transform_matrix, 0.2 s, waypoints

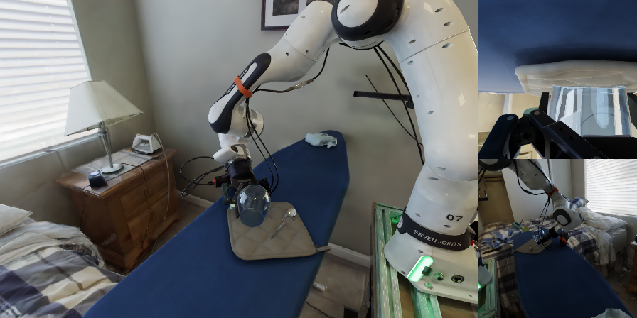R 416 108 13, -57 64 -51, -73 -68 -3, 78. Camera 206 586 435, 42 -80 -43, -89 -45 -2
matrix: 0.362 -0.734 -0.575 0.416 -0.355 -0.678 0.643 0.108 -0.862 -0.028 -0.506 0.013; gripper: 0.078

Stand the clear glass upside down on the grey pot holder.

matrix: 0.389 -0.726 -0.567 0.425 -0.388 -0.687 0.614 0.094 -0.835 -0.019 -0.549 -0.017; gripper: 0.042
